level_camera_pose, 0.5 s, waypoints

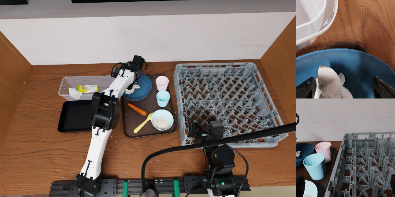R 225 649 263, -12 8 99, 99 7 12, 91. L -140 784 574, -35 83 43, 38 -30 88, 59. Camera 849, -1 87 50, 100 1 0
R556662316488508599599507512091 L465696393465583543538470588059

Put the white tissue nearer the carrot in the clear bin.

L463703393464584542536471589059
